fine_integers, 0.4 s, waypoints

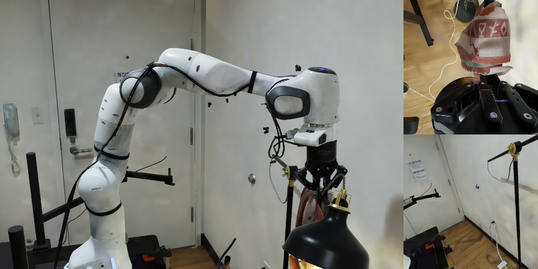R 556 -353 403, 9 -1 -100, 96 -26 9, 16. Camera -24 -1216 850, 26 93 -26, 96 -27 0
55644,-35252,40336,24453,18661,1037,1579

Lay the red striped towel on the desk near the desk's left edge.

56197,-35402,39432,24502,18706,1402,20
